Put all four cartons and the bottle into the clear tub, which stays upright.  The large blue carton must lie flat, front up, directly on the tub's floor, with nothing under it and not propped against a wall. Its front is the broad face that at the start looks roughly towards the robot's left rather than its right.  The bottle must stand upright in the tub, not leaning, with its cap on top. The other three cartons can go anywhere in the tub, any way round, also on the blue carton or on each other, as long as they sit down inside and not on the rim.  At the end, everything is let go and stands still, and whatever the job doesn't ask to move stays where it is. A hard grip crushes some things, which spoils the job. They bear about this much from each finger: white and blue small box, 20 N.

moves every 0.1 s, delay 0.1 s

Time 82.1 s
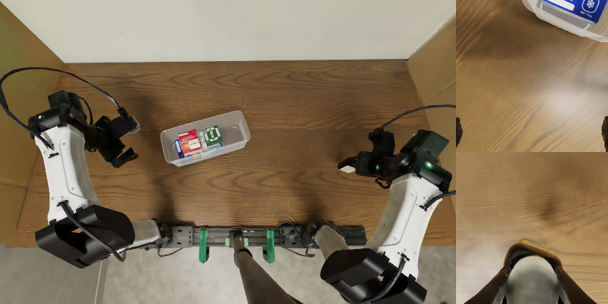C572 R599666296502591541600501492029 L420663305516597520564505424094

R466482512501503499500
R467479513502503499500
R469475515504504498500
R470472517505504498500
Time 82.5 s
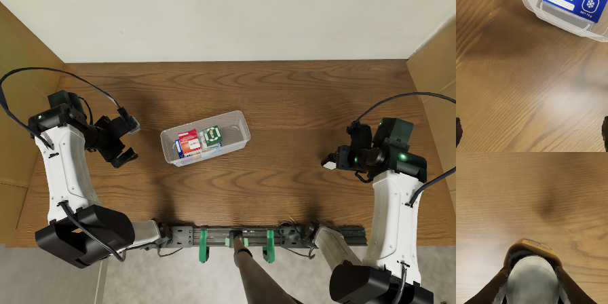C572 R583665300499593537600502496029 L420663305516597520564505424094

R470472518506504498500
R469474518505504498500
R470477519504505498500
R470479519503505499500
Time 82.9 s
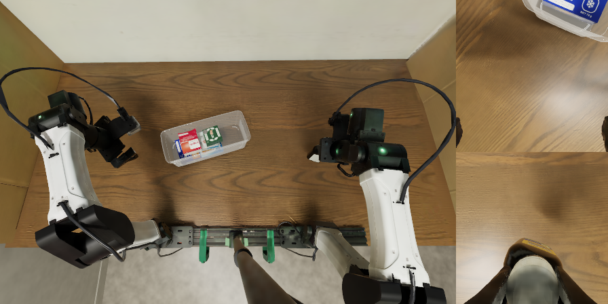C572 R571661304499592539600502499029 L420663305516597520564505424094

R470480519504505499500
R470480520504504499500
R469481520504504499500
R469481521504503499500
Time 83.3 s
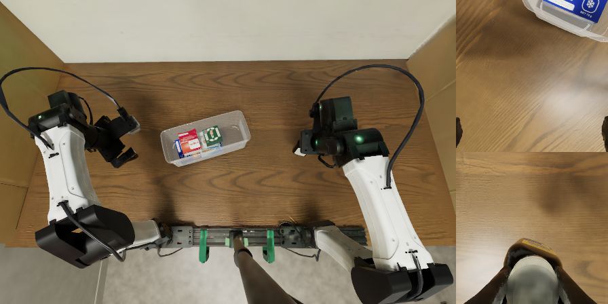C572 R557659310499593538600501501029 L420663305516597520564505424094

R468482520504503499500
R468482521505503499500
R468483521505503499500
R468484521505503499500
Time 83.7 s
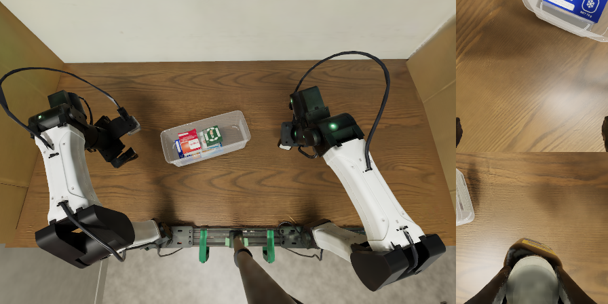C572 R546658315498593537600501503029 L420663305516597520564505424094

R468485521505502499500
R467485521505502500500
R467486521504502500500
R466486521504502500500
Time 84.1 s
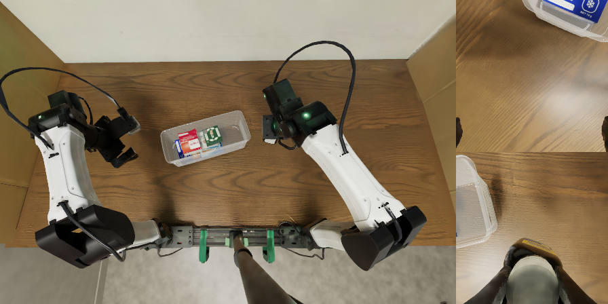C572 R533658320498593538600500505029 L420663305516597520564505424094

R466486522505501500500
R466486522505501500500
R469486520505501500500
R473486519505501500500
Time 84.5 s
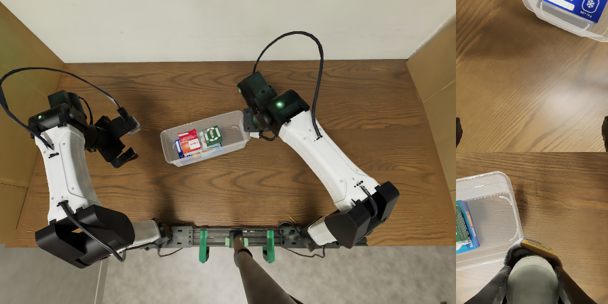C572 R520658325497593538600500507029 L420663305516597520564505424094

R478487516504502500500
R487486513504502500500
R490487512505502500500
R491486511505501500500
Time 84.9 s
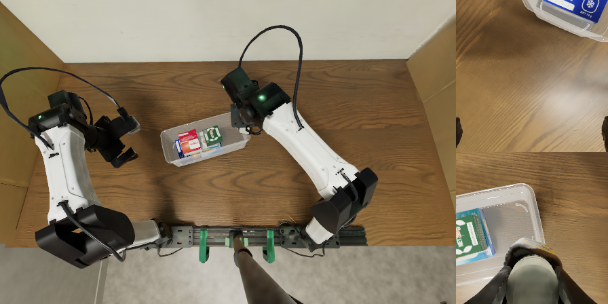C572 R512658328497593537600500507029 L420663305516597520564505424094

R490487511505501499500
R491488510504501499500
R492489510504501499500
R493488510504501500500
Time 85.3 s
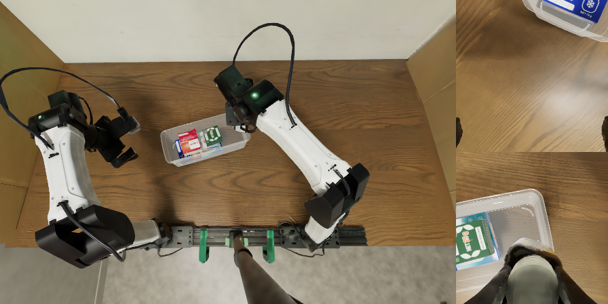C572 R508658330497593538600500508029 L420663305516597520564505424094

R493487510504501500500
R494487509504501500500
R496488508504501500500
R499489507504501500500
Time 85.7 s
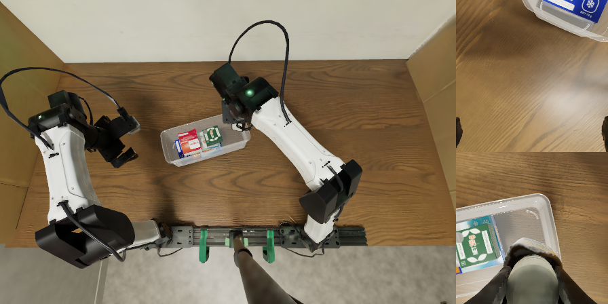C572 R506657331497593538600500508029 L420663305516597520564505424094

R500488506504501500500
R501488506504501500500
R501488506504501500500
R501488506504501500500
R501490505504501500500
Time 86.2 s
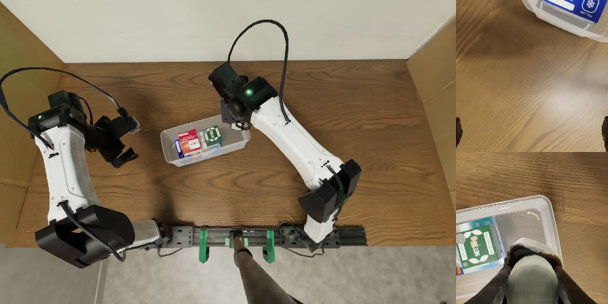C572 R506656331497592539600500508029 L420663305516597520564505424094

R501494503
R501497502
R500498501
hold
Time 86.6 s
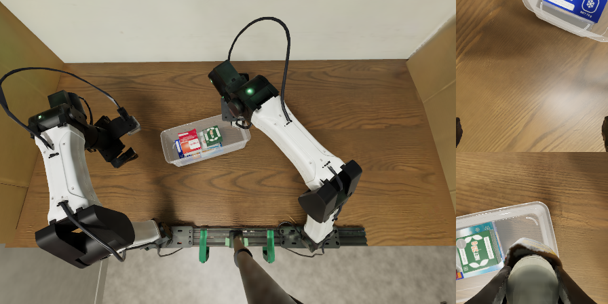C572 R506655332498591541600499507029 L420663305516597520564505424094

hold
hold
R489499502
R479499505
R481501504
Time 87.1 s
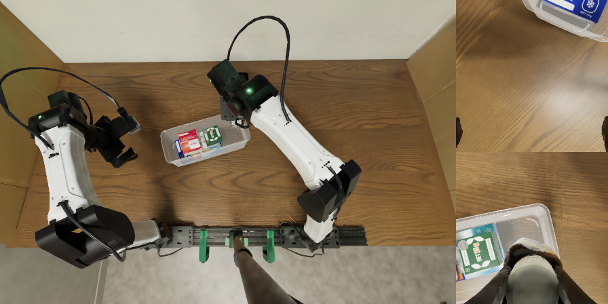C572 R505654333497591542600500507029 L420663305516597520564505424094

R490505502
R500516500
R502524501
R503534499
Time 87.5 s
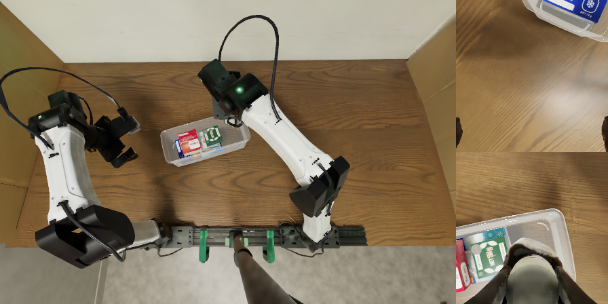C572 R500656334496590542600501508029 L420663305516597520564505424094

R506535495498501498500
R506528495
R506525494
R507523494
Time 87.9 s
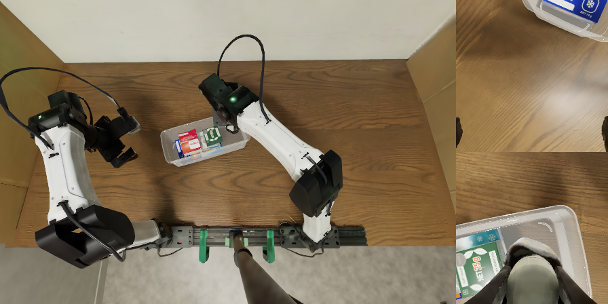C572 R499670335498591540600499507029 L420663305516597520564505424094

R506521494
R506509494
R506499494
R504491496
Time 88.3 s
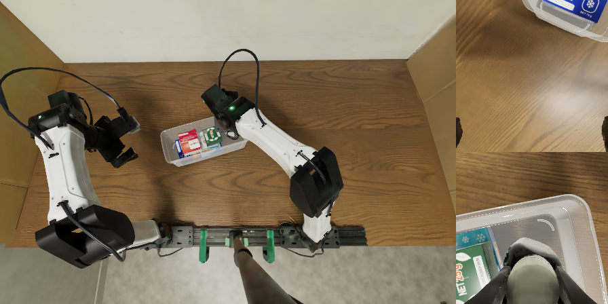C572 R500679334499592539600498507029 L420663305516597520564505424094

R504490497
R504490497
R504490497
R503491498
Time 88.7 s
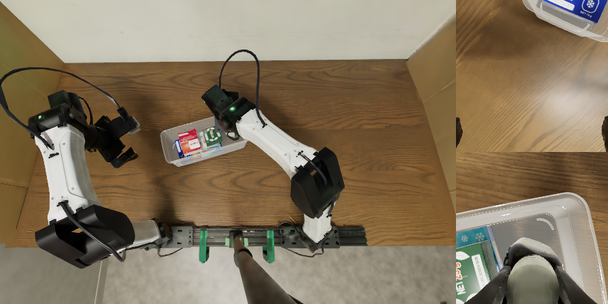C572 R501679334499592540600498507029 L420663305516597520564505424094

R502495498
R502506499
R501515499
R501519499
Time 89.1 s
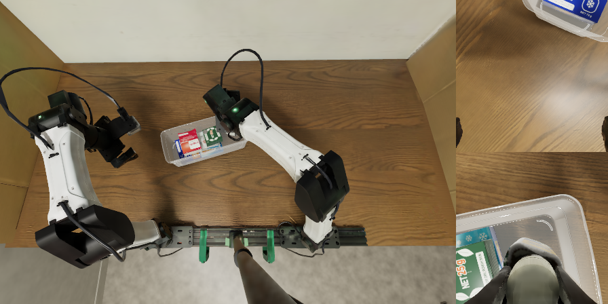C572 R501677333497591542600500507029 L420663305516597520564505424094

R501520499
R501520499
R501521499
R501516499
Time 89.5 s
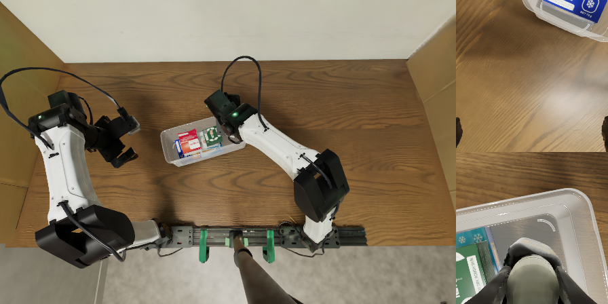C572 R501682333497590542600500507029 L420663305516597520564505424094

R501511499
R500509500498501499526
R500508500498501499526
R500508500498500499514
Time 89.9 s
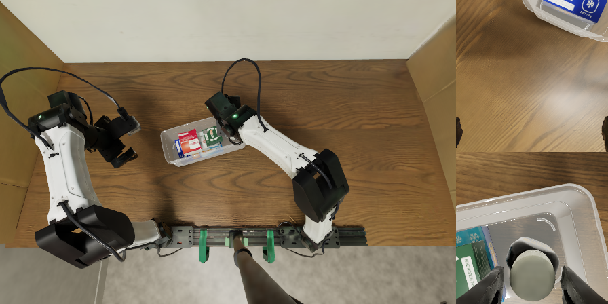C572 R501684333497590542600500507047 L420663305516597520564505424094

R500508500
R500508500
R499508500
R500488496
R500468492
R504453490500500500509
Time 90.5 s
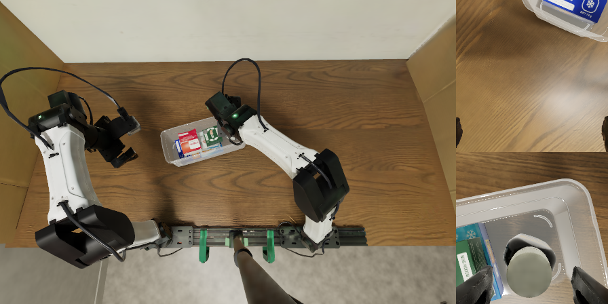C572 R503683332500592540600498506054 L420663305516597520564505424094

R505444491503500503509
R513454491504500504520
R516463495505500505516
R519476494504500503507
